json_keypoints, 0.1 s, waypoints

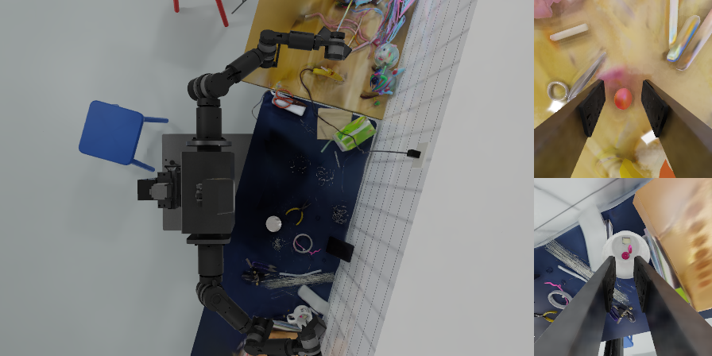R 381 -596 163, 2 0 -100, -64 -77 -1, 18. L 521 624 24, 10 10 -99, 76 -65 1, 38. Camera 176 91 1990, 2 -3 -100, 100 -1 2
{"right": {"points": [378.7, -595.8, 283.3, 392.8, -581.2, 163.6, 368.7, -610.3, 163.1]}, "left": {"points": [508.5, 611.7, 143.0, 543.1, 605.1, 24.6, 498.6, 642.8, 23.9]}}

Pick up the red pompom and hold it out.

{"right": {"points": [379.9, -595.7, 283.5, 392.4, -581.9, 163.6, 369.5, -609.3, 163.4]}, "left": {"points": [508.2, 612.1, 141.5, 542.7, 605.2, 23.2, 498.8, 642.5, 22.2]}}
